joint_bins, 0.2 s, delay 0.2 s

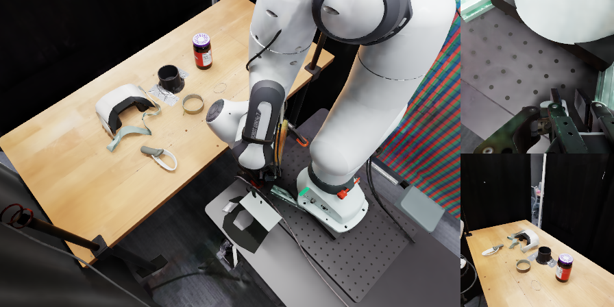R joints 4 5 27 -171 -8 141 4, 112 71 30, -46 -33 -82, -59 81 0, 23. Camera -88 427 913, 36 -29 -89, -64 -77 -1

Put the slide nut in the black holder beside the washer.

128 128 128 128 129 128 127 67
